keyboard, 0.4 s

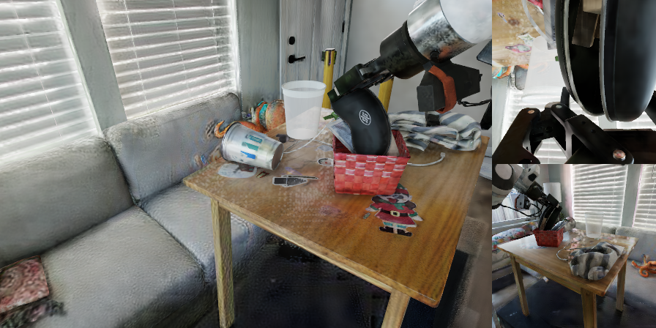R 185 164 568, -44 62 65, -82 1 -57, 73. Camera 337, -3 48 88, 100 6 0

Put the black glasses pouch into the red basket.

> x40
